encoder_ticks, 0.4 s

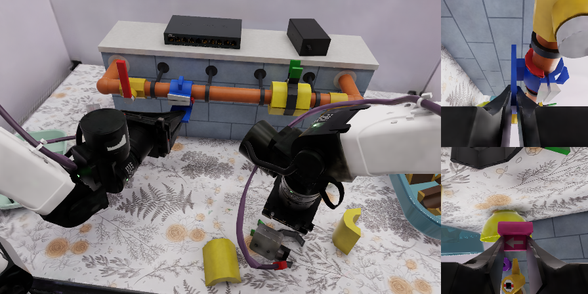R joints 54 89 53 -43 23 -105, 255 -123 80, 41 -11 -91, 39 92 6, 27. L joints -35 83 15 64 -26 -91, 333 124 162, 99 -15 -7, 7 -2 100, 6. Camera -113 2 519, 72 5 -69, 11 -99 4
2657,3066,2650,1556,2307,855,27,1647,2997,2218,2777,1750,1008,6

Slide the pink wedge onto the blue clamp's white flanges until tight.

2672,3023,2714,1517,2397,1281,0,1644,3000,2216,2809,1745,1006,0
